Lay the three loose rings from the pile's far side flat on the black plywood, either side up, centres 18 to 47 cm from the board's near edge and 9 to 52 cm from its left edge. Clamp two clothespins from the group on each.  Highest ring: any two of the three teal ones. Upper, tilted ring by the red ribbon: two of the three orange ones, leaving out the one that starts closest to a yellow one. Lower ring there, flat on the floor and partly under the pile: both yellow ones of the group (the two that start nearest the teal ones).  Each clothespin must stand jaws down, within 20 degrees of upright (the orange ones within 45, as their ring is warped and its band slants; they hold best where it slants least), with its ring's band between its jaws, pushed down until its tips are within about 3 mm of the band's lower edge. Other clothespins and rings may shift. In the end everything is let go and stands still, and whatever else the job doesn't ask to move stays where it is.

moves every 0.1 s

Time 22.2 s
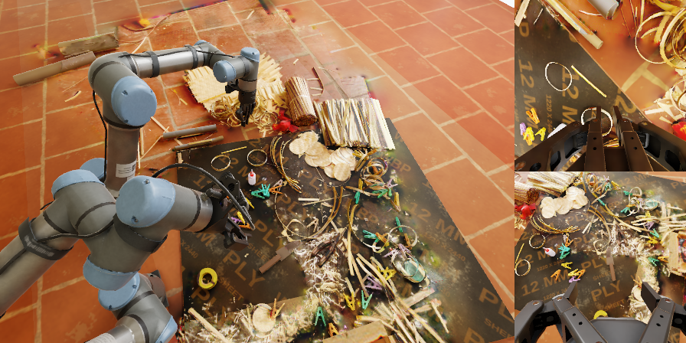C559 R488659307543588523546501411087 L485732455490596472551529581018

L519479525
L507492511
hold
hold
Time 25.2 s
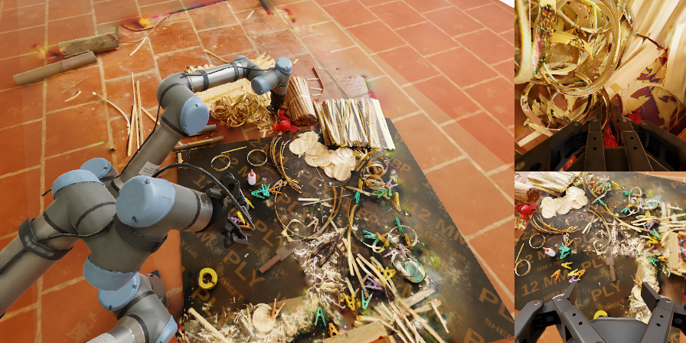C559 R488659307543588523546501411087 L521763497492600505568502573018

L499504501500499500482
L499503501499500500482
L499501501499500500483
hold
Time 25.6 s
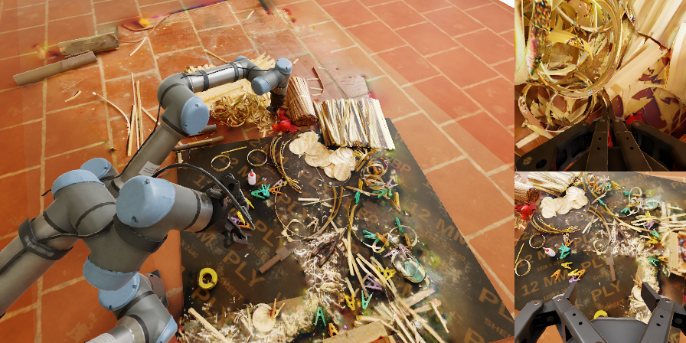C559 R488659307543588523546501411087 L521764497492600504568502574003

hold
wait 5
L502494503506500495498
L505488506512500490498
L508483510516500487498
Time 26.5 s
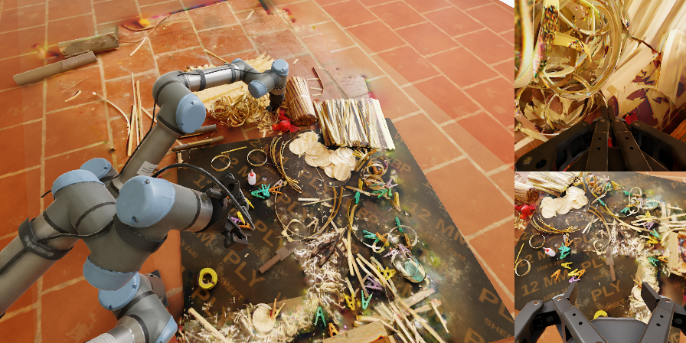C559 R488659307543588523546501411087 L522762499500599513567490573003

L511482512516500488498
L511485513513500490498
L511488512510500492498
L510490511508500493498
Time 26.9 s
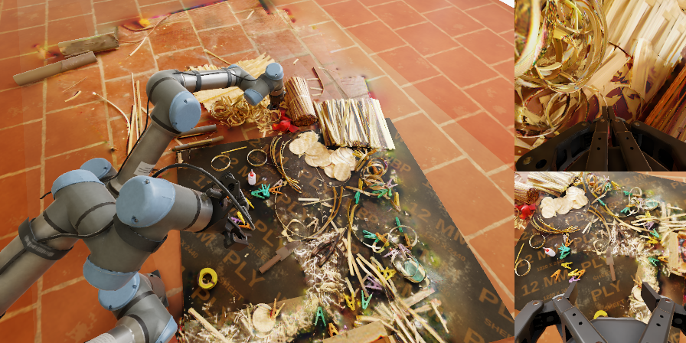C559 R488659307543588523546501411087 L526758504512595528565471571003

L507493507506500496498
L506493507505500496498
L508493508505500496498
L510492511507500495498
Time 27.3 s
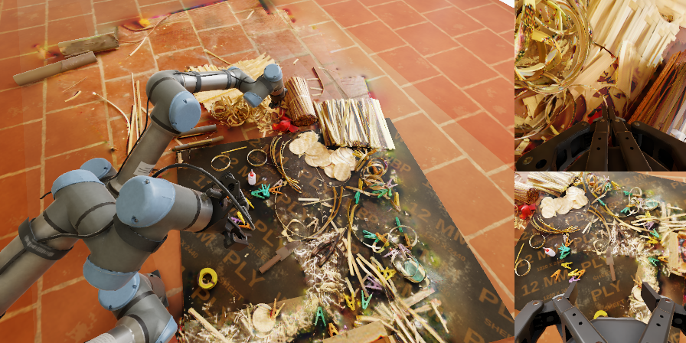C559 R488659307543588523546501411087 L529755507518592535563462568003

L506496508505500497498
L508491507505500497498
L510484507505500495497
L511465502504500496498
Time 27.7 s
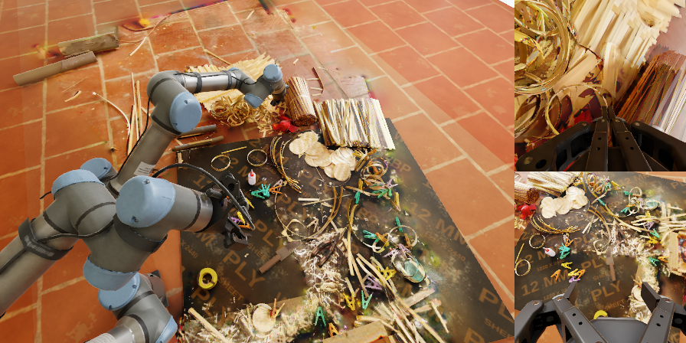C559 R488659307543588523546501411087 L532751510522588541560455566003

L509451494
L498447479498498501498
L487454469497497502498
L477462460495496503498
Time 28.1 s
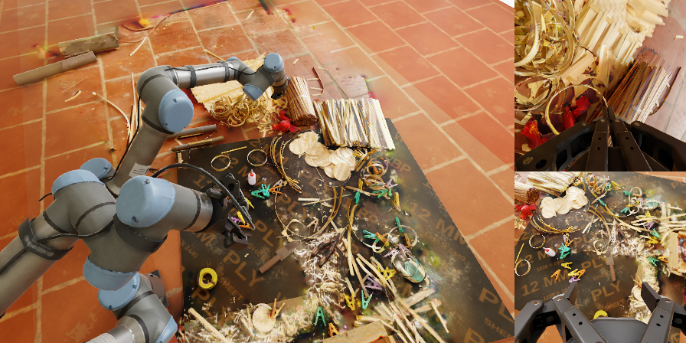C559 R488659307543588523546501411087 L530734503520590539559457568003

L475463458495496503498
L474464456495495503497
L474464456495495502498
L474465456495496502498
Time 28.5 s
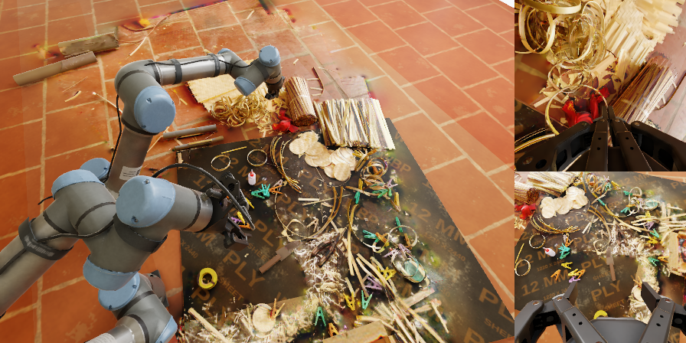C559 R488659307543588523546501411087 L521723489515592535557463573003

L473465456495496502498
L474465455495496503498
L474465456494495503498
L474465456494495503497
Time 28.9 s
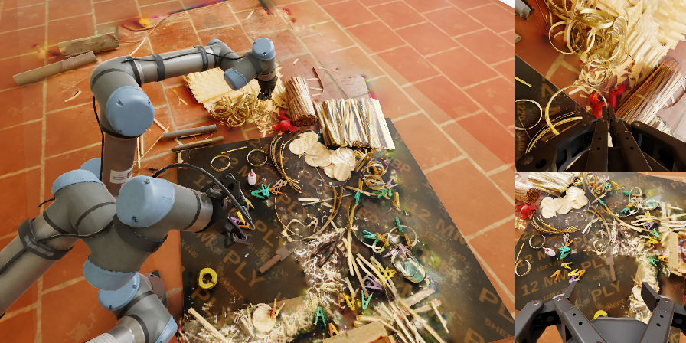C559 R488659307543588523546501411087 L512711473510595529554470579003

L473465456494496503498
L483478471497498502497
L493490487
hold
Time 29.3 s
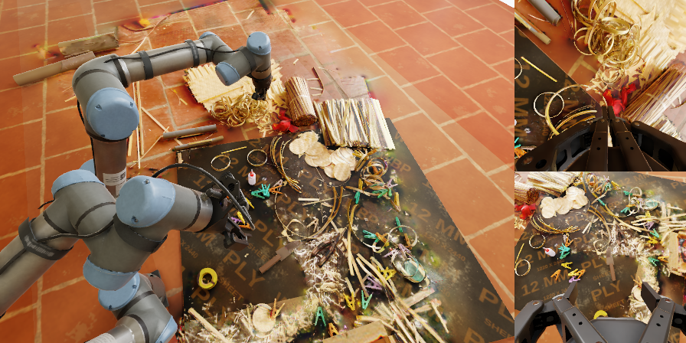C559 R488659307543588523546501411087 L505703463507597525552476582003

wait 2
L498507493499499500498
L493527477496497501498
L484552453493494503498
L472574431490492506498
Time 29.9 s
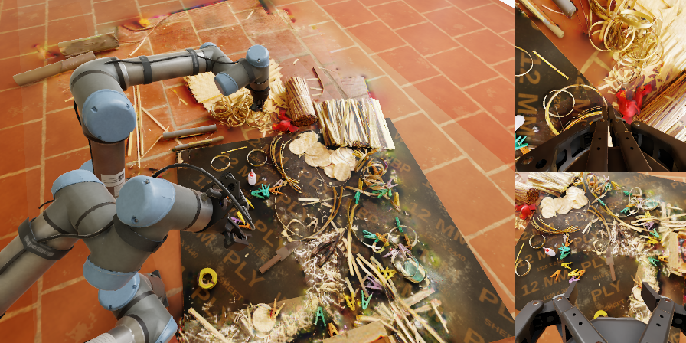C559 R488659307543588523546501411087 L501715452503598519548482586003

L459586416488490508497
L448589409488489509498
L440583409489488510498
L438571417491489509498
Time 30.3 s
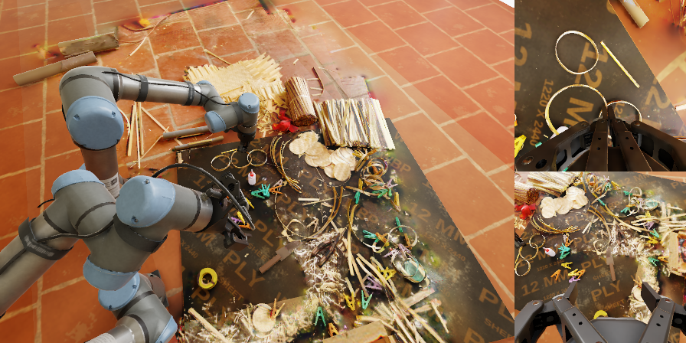C559 R488659307543588523546501411087 L481747420489599504537500593003

L445553434493491508498
L462532457496495505498
L483513481499498503498
L496503495
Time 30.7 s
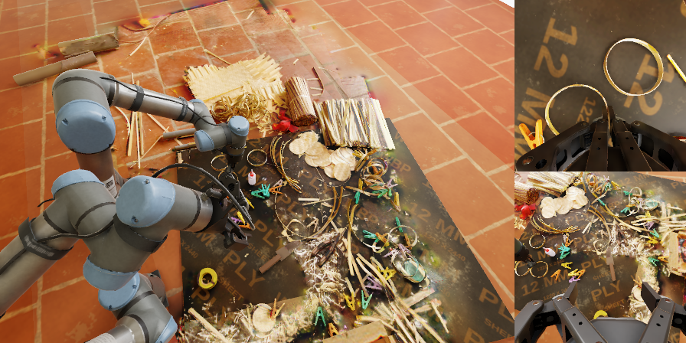C559 R488659307543588523546501411087 L468759405482598499530507595003

hold
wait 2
L500503500
L500507500
L500509500
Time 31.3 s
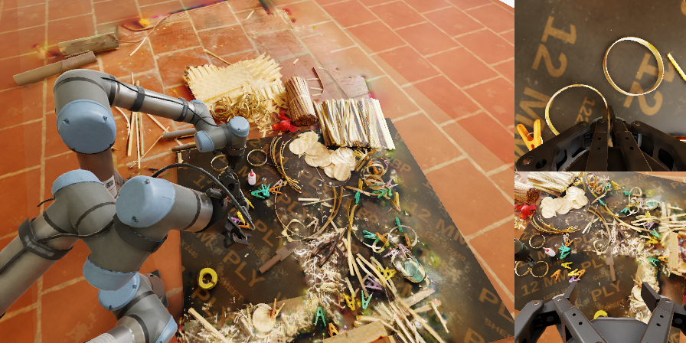C559 R488659307543588523546501411087 L469760405483598499530506595003

L500508500
L500505500500500500514
L499503500500500500509
L499501500500500500509
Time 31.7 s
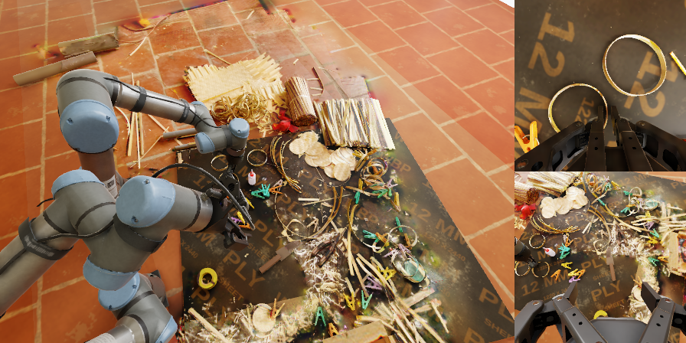C559 R488659307543588523546501411087 L469761405483598499530506595013

hold
hold
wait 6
L498482505
L496465510
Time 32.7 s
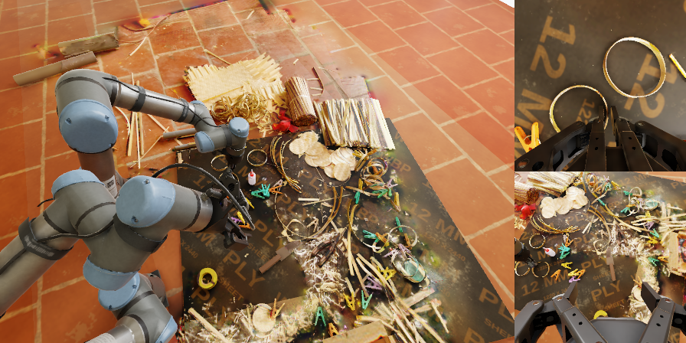C559 R488659307543588523546501411087 L468758406482598499530507595012

L493454524
L490458533
L488460539
L489461539
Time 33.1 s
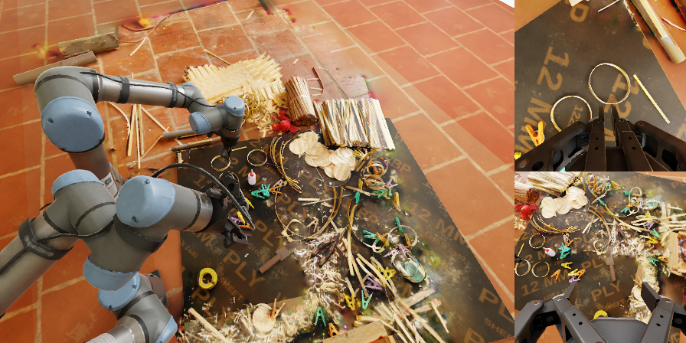C559 R488659307543588523546501411087 L464743418482598499530507595012

L489461539
L488461539
L488460538
L488461539
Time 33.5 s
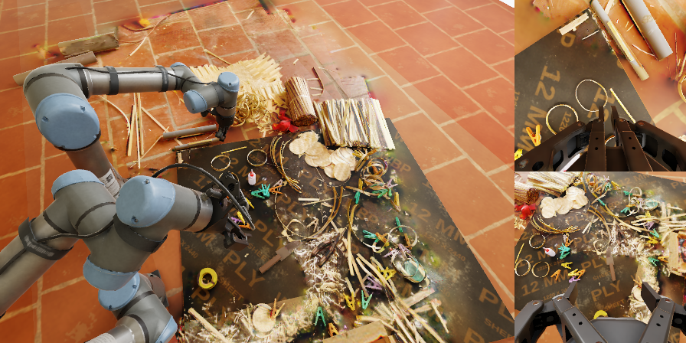C559 R488659307543588523546501411087 L460729432482598499530507595012

L488461539
L488461539
L493474524
L497488510
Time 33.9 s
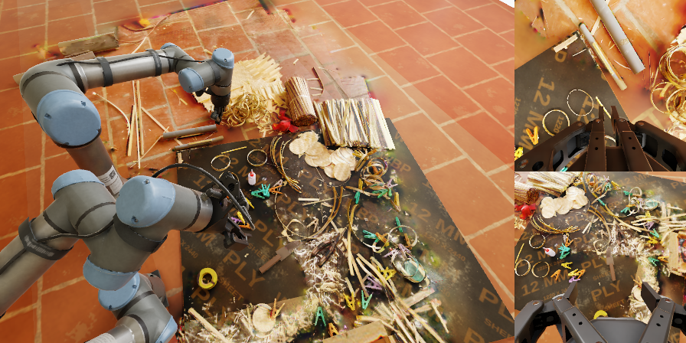C559 R488659307543588523546501411087 L456718443482598499530507595012

L500499500
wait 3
L499499503500499500500
L495498512500497499500
L487497526500493499500
L479496541500490499500
